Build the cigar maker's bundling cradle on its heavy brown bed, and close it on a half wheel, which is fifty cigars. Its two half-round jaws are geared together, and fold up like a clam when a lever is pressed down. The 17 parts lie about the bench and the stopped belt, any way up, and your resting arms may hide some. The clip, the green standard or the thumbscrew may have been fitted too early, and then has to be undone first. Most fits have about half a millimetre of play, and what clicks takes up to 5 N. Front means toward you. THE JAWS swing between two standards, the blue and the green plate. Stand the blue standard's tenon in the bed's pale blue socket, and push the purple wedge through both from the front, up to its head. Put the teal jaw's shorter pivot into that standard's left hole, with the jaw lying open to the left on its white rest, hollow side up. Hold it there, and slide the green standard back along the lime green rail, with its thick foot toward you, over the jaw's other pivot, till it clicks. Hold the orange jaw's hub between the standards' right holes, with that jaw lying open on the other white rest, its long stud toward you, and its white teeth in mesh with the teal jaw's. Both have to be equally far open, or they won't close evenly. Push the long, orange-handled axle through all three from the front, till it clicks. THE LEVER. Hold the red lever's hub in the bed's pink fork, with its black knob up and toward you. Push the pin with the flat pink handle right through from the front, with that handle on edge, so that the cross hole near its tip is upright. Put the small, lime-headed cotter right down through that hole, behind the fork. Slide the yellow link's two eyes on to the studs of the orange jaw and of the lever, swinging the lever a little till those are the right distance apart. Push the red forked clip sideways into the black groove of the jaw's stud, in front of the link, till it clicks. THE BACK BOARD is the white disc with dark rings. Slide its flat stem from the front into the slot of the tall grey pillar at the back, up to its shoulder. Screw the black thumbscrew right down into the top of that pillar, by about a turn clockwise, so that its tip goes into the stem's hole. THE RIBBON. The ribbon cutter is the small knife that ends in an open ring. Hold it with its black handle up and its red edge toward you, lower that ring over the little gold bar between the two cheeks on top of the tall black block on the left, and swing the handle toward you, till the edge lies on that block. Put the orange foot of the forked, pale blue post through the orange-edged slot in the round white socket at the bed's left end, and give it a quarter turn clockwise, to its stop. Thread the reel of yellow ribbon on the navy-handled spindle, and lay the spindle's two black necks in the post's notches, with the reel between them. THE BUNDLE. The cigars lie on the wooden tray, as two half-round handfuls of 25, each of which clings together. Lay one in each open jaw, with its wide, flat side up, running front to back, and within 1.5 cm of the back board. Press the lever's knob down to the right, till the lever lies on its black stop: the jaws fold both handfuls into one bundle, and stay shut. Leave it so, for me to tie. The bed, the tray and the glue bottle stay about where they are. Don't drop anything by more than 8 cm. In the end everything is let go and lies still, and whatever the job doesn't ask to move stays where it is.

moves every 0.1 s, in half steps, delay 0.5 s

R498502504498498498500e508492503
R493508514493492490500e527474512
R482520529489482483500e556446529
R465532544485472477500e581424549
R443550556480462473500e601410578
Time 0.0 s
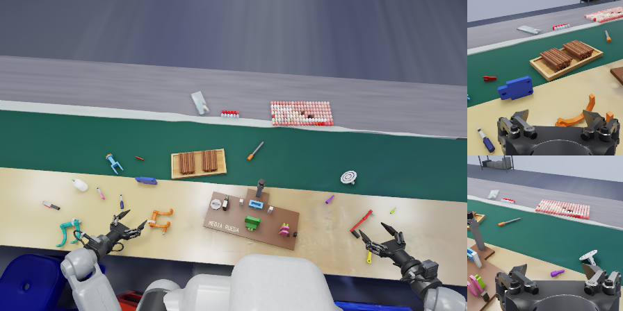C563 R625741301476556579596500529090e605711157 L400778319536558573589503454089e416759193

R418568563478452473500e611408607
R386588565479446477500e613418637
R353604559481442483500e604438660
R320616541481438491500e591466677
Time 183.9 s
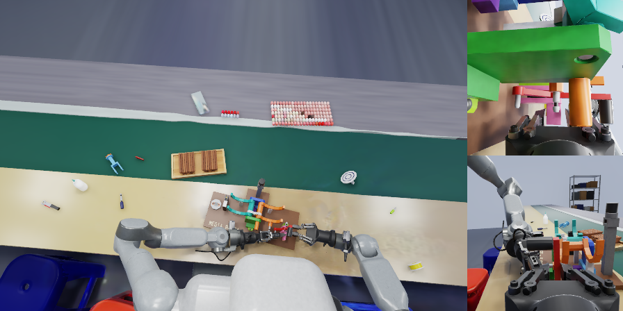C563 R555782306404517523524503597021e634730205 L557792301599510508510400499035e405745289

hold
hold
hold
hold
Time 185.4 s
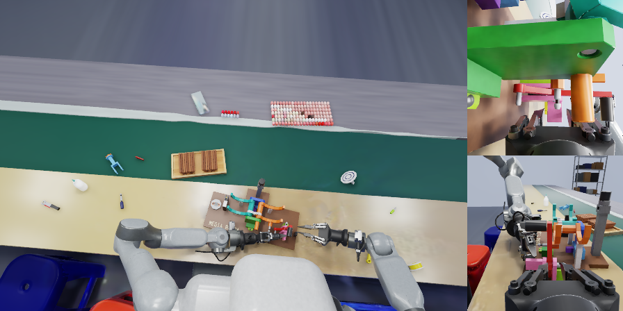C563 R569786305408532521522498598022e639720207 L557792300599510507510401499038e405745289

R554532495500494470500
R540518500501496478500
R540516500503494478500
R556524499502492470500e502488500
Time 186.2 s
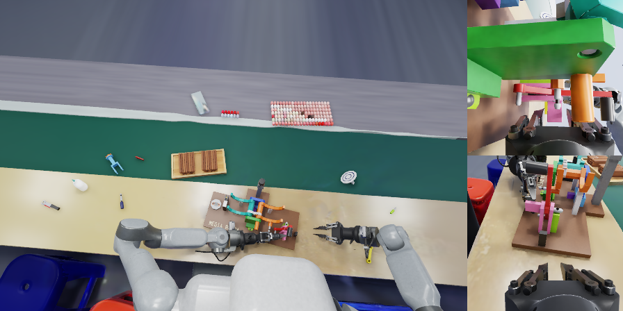C563 R590799305428567516513490599022e642710209 L557792300599510507510401499038e405745289

R542510501503496478500
R558514502504492472500
R546510503503494478500
R546508503503494478500
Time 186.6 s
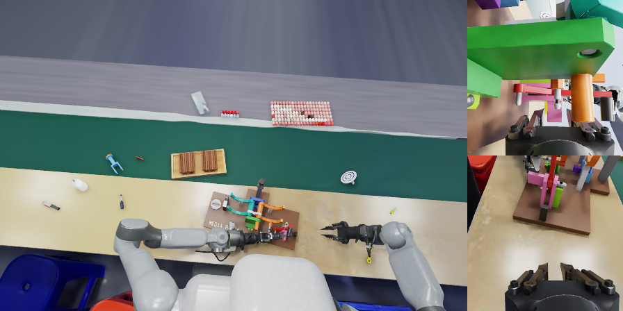C563 R601803306441580515506487599022e642708208 L557792300599510507510401499038e405745289

R560510504504492470500
R546504505503496478500
R544502505503494480500
R562506504504492472500
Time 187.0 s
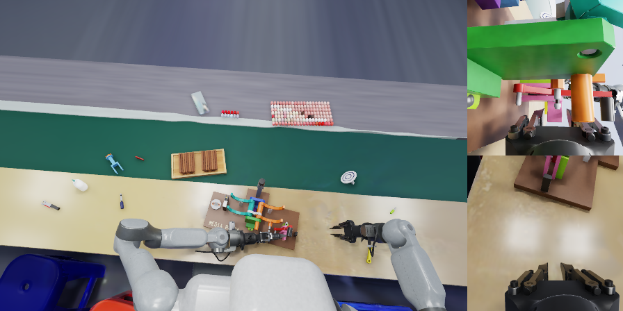C563 R611805307456589515500483599022e642708208 L557792300599510507510401499038e405745289

R546502505505494478500
R542500505505494478500
R561502506504492472500
R544500505503494480500
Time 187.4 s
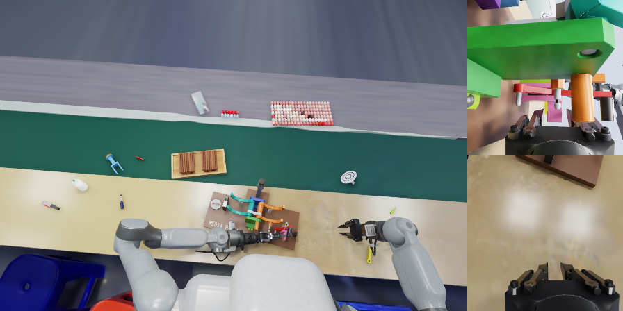C563 R622807308471595516493482598022e642708207 L557792300599510507510401499038e405745289

R544498505503492478500
R561496510504488470500
R543496507505492480500
R543496507505492480500
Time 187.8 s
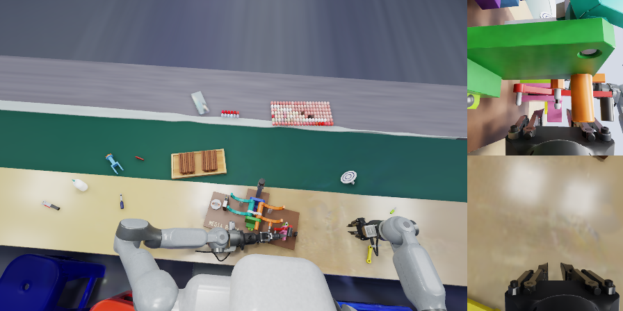C563 R634807310489598518484480597022e642708207 L557792300599510507510401499038e405745289

R561494510504490470500
R540498506503492480500
R539498508503490480500
R559494510506488470500
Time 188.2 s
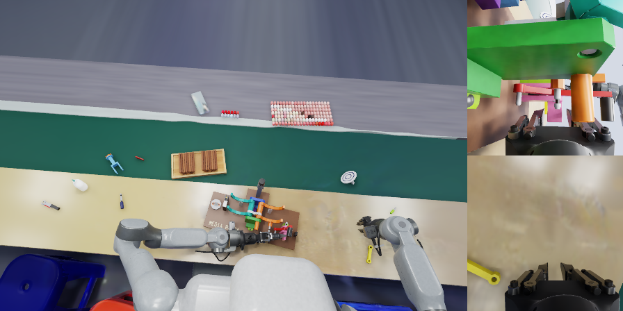C563 R645806312505598521475481595022e642707207 L557792300599510507510401499038e405745289

R538498504503492480500
R534502502501492482500
R555498511504488472500
R565496514504484466500
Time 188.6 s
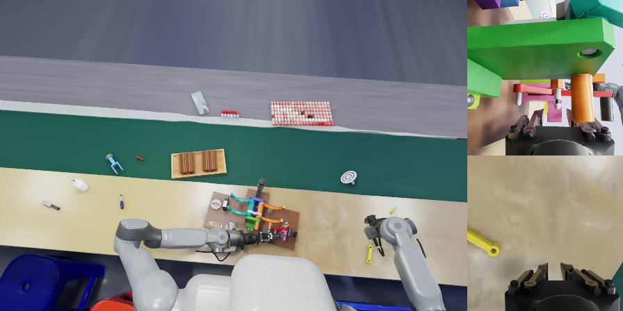C563 R655805314519595525467483593022e642707206 L557792300599510507510401499038e405745289

R559500510504484466500
R534504504501490480500
R526508502499492484500
R537500510501490480500
